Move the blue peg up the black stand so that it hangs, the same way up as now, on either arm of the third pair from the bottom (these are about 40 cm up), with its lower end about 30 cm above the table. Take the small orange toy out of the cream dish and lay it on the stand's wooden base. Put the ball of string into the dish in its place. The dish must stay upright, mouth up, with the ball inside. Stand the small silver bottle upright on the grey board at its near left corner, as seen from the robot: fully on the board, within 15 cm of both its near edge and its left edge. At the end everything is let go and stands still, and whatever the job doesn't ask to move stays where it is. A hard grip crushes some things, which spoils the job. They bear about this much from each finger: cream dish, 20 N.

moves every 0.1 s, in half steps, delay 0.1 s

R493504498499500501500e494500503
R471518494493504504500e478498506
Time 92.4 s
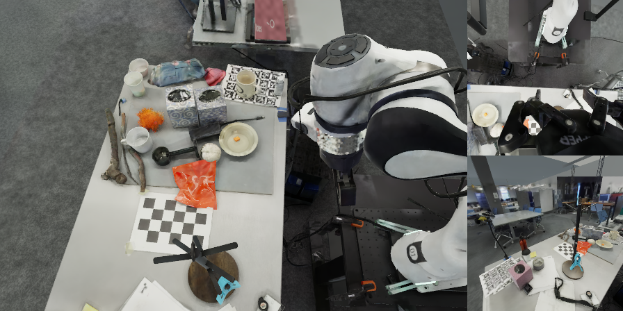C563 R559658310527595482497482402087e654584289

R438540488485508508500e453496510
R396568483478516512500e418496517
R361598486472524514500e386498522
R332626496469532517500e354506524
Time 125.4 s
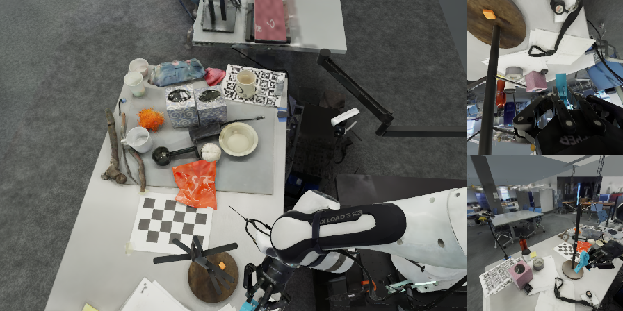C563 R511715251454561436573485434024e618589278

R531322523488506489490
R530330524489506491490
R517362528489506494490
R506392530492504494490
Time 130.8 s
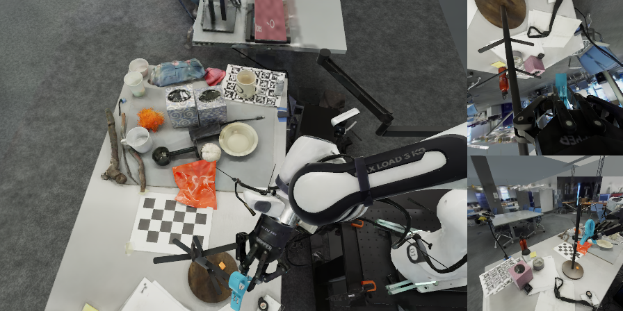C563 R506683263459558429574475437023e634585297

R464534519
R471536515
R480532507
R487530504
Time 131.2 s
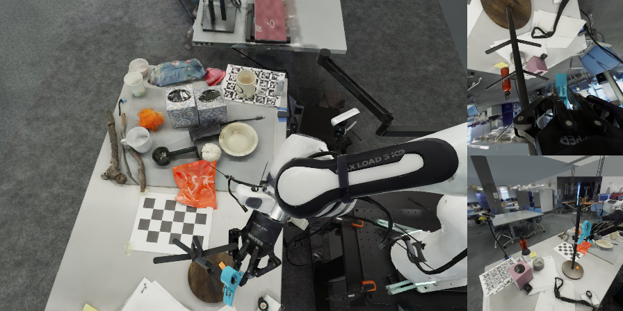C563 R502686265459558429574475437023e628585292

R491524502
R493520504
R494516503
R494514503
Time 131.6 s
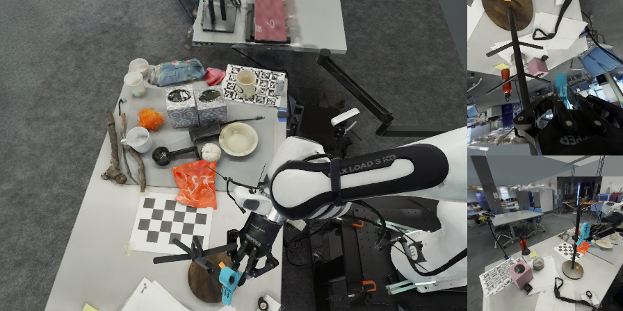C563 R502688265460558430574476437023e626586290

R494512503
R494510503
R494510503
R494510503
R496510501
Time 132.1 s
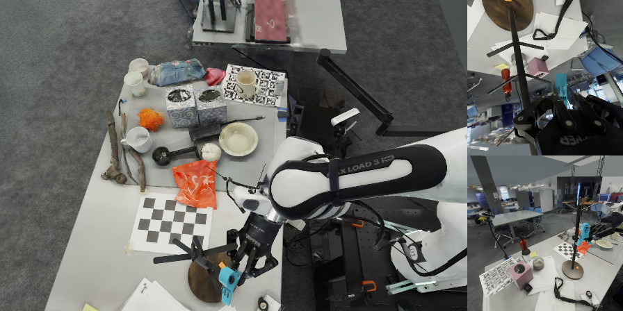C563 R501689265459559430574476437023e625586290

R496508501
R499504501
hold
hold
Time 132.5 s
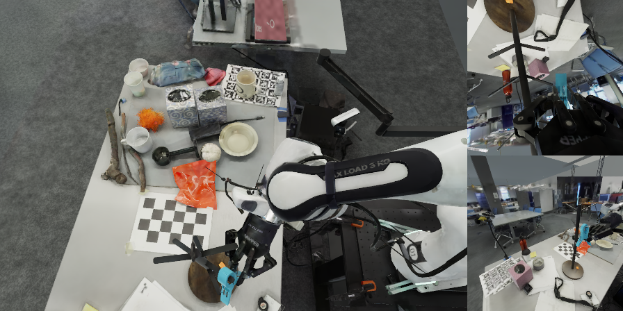C563 R501690266460560431574476437023e624586289

hold
hold
R501498499499502499525
R501498499499502499525
R501498499499502499525
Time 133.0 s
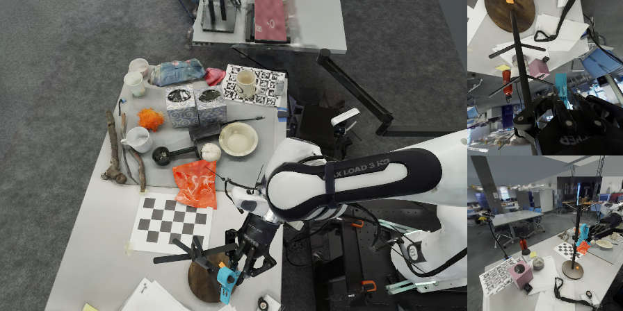C563 R501690266460560431574476437027e624586288

R501498499499502499517
R501498499499502499508
hold
hold
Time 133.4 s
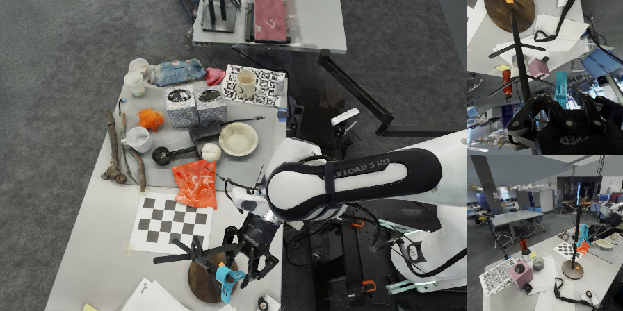C563 R501690266460560431574476437048e624586288

hold
hold
hold
hold
hold
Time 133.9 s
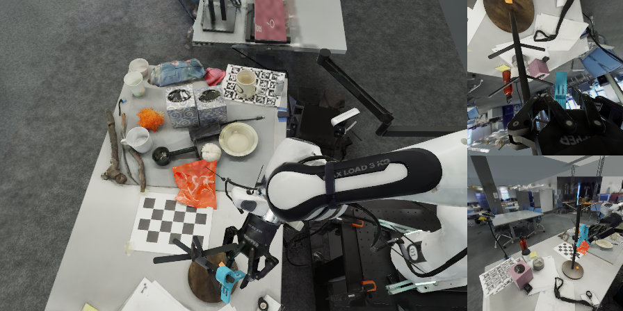C563 R501690266460560430573475436048e624586289

R514500522
R526502541
R541532566509498498500
R554560581516496494500
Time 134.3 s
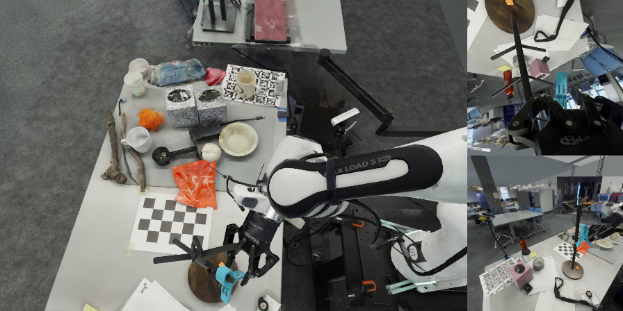C563 R502690268459560431572475436048e625586289

R568594587523492490500
R576620585532490487500
R582636588538490485500
R583646589542490484500
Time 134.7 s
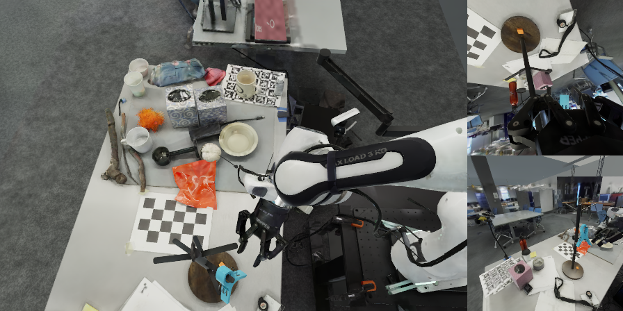C563 R511701280464567436572476434048e625586291

R551630613545490481540
R518610640548488481540
R476582664548488481537
R445562678548488481528
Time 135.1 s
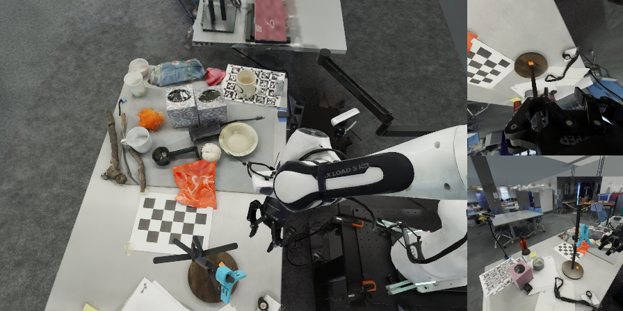C563 R519717294471581448571482432063e618588287

R430552679544488480520
R426550677541488477511
R427554676541488474500
R429556675540488472500
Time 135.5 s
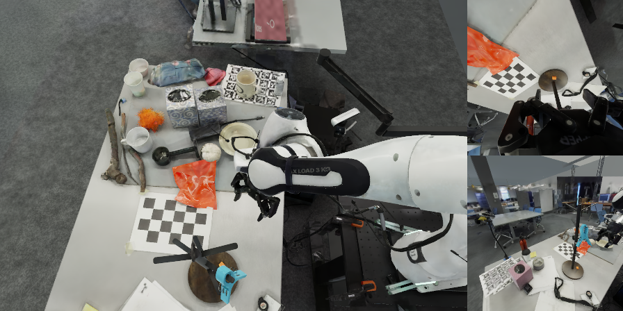C563 R510721318477591465572492431087e603595280

R430558673540488469500
R429560672537490469500
R427564670537492469500e374638536
R429566669537492469500
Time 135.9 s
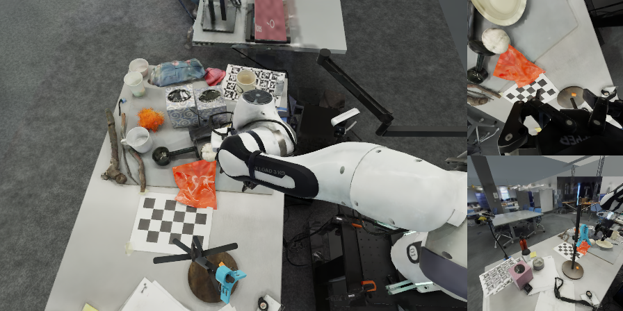C563 R499724343486597483574499432087e586608278

R432570664531494472500
R434574659524494476500
R441576647514496479500
R449578635507496483500
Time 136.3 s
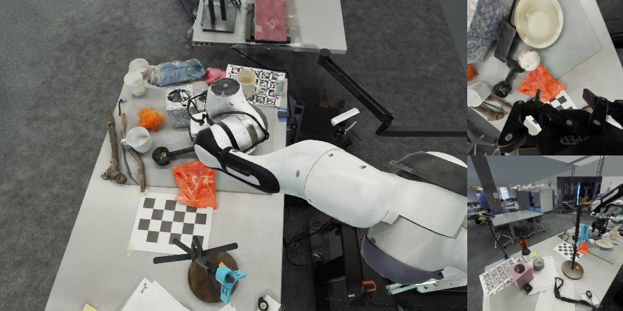C563 R489728365494600499575504434087e574624286

R459576615501498486500
R467574597499498487500
R474566572498498489500
R479560554496498490500
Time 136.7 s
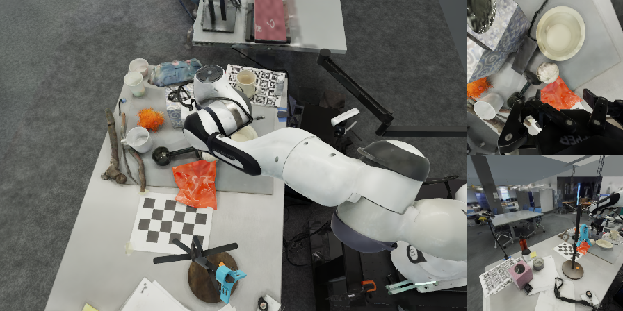C563 R483733383496600502575504434087e568638299

R487554530496498490500
R495548515496498493500
R504544504496498493500
R510540499495500491500
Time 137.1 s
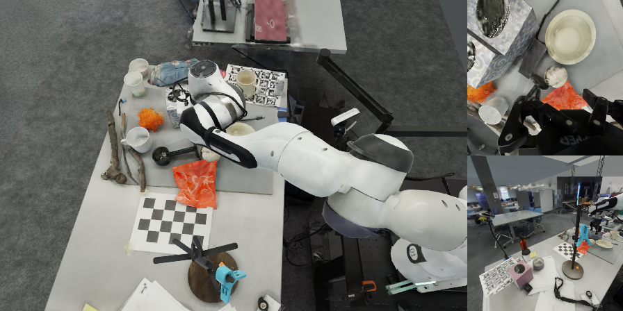C563 R479735388497600502576504435087e568645306

R511538498495500491500
R513538499495500491500
R511536503496500493500
R510526505
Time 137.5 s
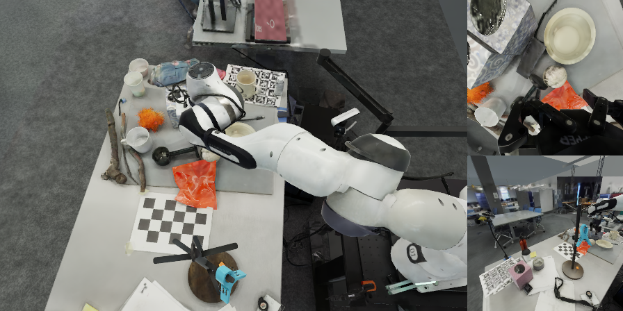C563 R480738387499600501576501435087e567647308

R506514503
R500500500
R497494497
R497492494
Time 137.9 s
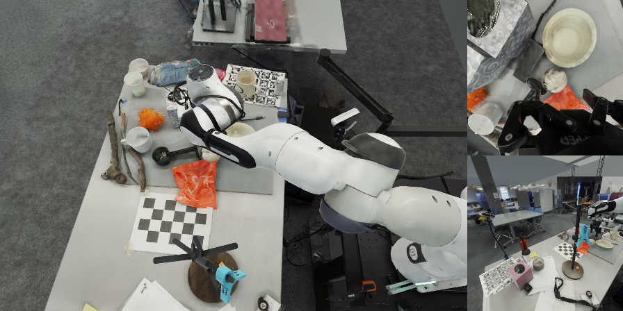C563 R481741388501600500576499435087e568650310

R500494497
R503498497
R504498499
R504498499
R504498499
R504498499
R504498499
R504522499
R503544500
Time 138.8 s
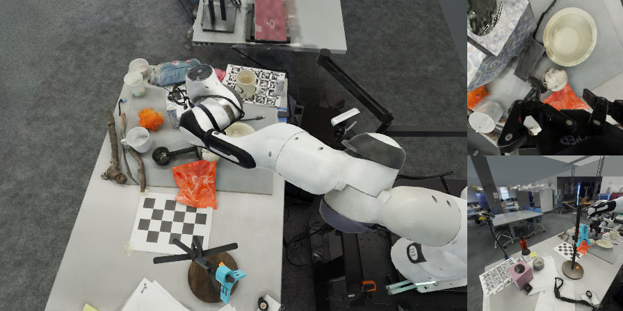C563 R480740388501600500576499435087e568650310

R500574500
R496598504
R491602511
R485594516505500506500
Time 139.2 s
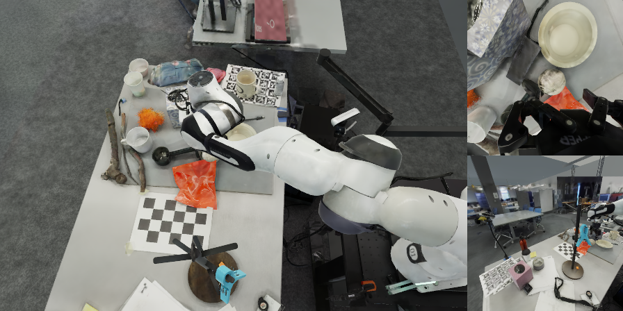C563 R483748387503600498576496435087e567653310

R479580516504500507500
R475570514502500509500
R472562514502500509500
R472560514504500510500
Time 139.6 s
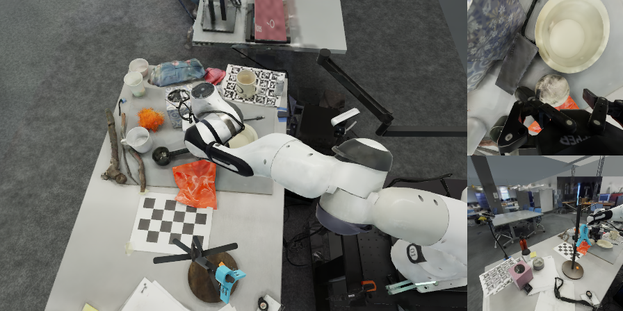C563 R484759387505600498576496435087e567659311

R472554514504500510500
R474548510502500509500
R478542506501500507500
R480540505501500507500
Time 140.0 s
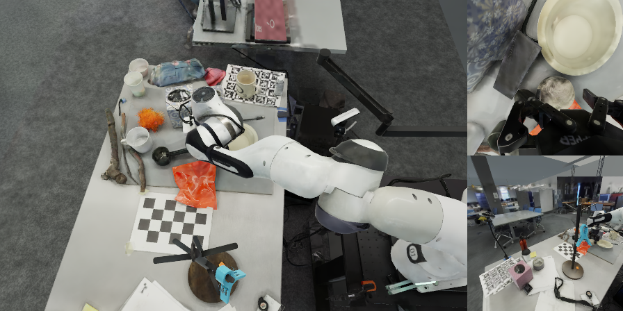C563 R483764388503600499576497435087e567662313

R481536506501500507500
R480532507504500507500
R478524509502500509500
R478520509502500509500
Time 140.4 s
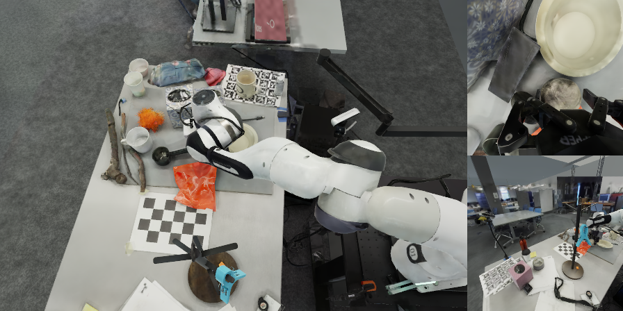C563 R483767388504600499576496435087e567664314

R478518509502500509500
R478516509502500509500
R478516509502500509460
R483516508503498506460
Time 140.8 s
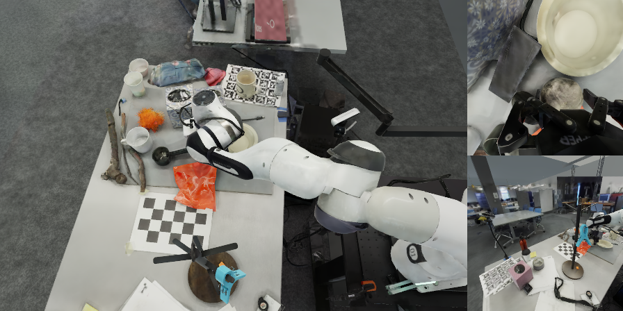C563 R482768388502600499575498434086e567665314

R488512505501498504460
R493510504501498501460
R499510501501500501460
R500508500500500500460
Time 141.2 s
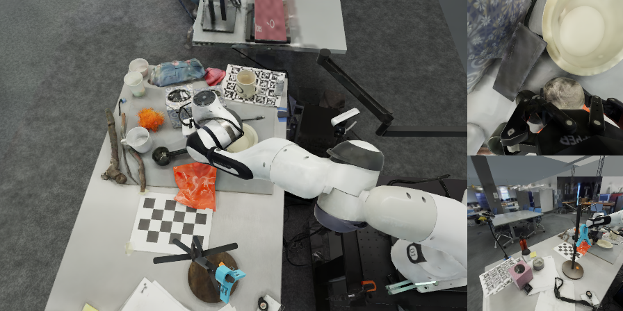C563 R480768389500600500576500435074e568666315

R501508499500500500460
R501506499
R501506499
R501506499
R503506497
R504506499
R504506499
R504506499
R504506499
R504506499
R504506499
R504506499
R504506499
R504506499
R504506499
R504506499
R504506499
R504506499
R504482499
R504458499
R511418503
R518378505
R558376526
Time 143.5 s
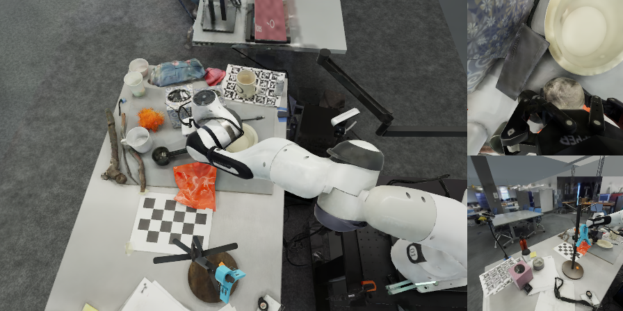C563 R479766390499600501576501435074e568665315

R601390538
R632426542495498494490
R646456543493498495490
R633472531494498497490
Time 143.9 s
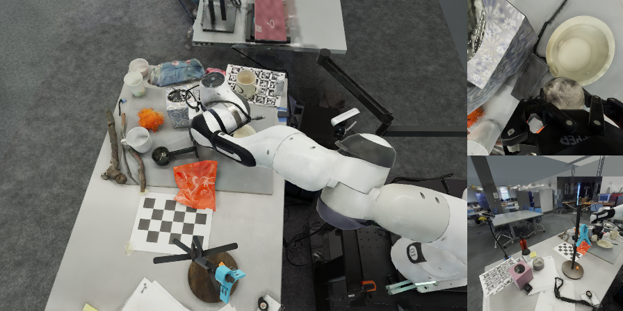C563 R489755399499600503575502434074e568656314

R615478520493498498490
R589474506494498500490
R571470498494498500490
R547466490494498503490
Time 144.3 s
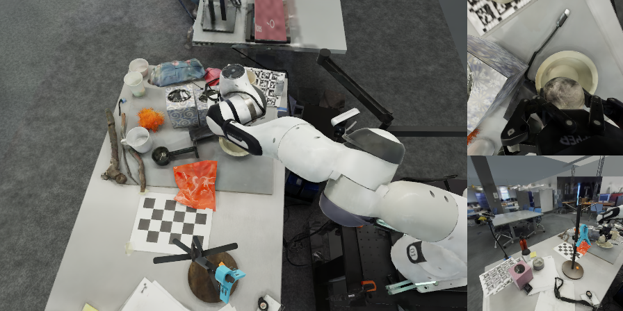C563 R504757407501600502575500434074e569651314

R531464483494498503490
R519464480494498503490
R514464477494498503490
R514464477496496501490
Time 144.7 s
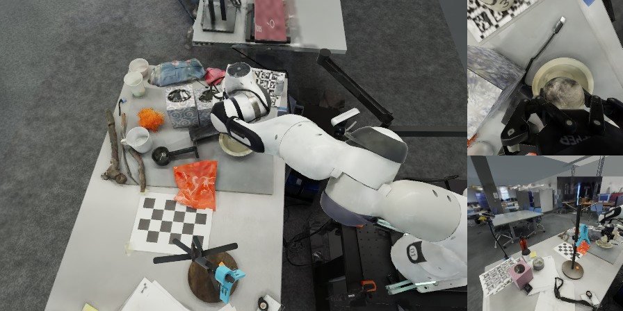C563 R507757408501600502575500434074e569649313

R514466477
R515468478
R519476485
R523488493
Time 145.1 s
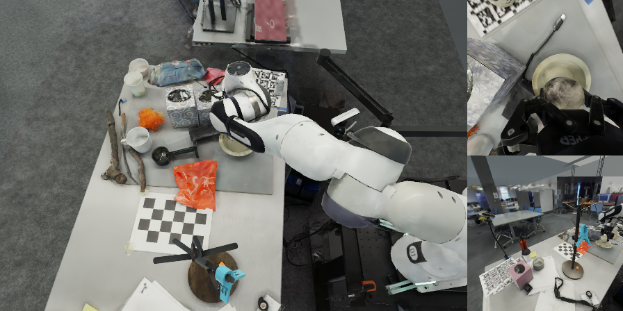C563 R506753405500600501577501436074e569646312

R521500500
R515506502
R508508503
R500506503
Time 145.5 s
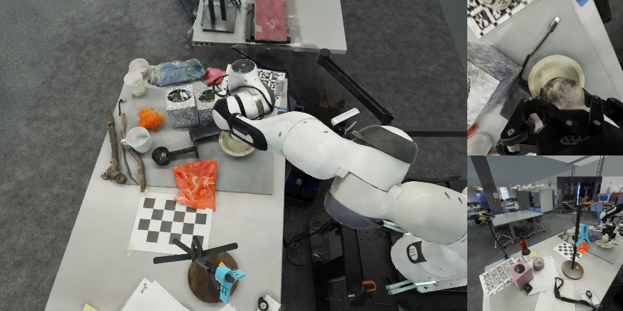C563 R509752404500600500576500435074e569643311

R496502504
R494502503
R494502503
R494502503
R496502504
R496504504
R498504504
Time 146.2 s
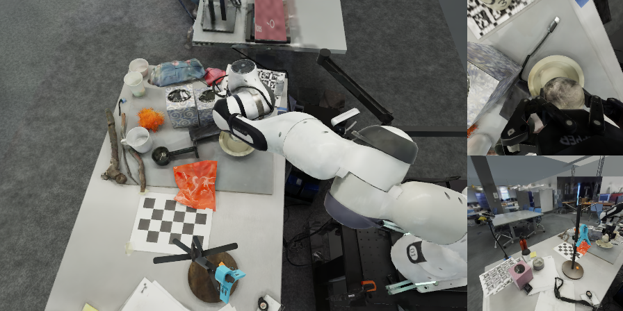C563 R508752404500600500576500435074e569643310

R500506503
R500504503
R501502504
hold
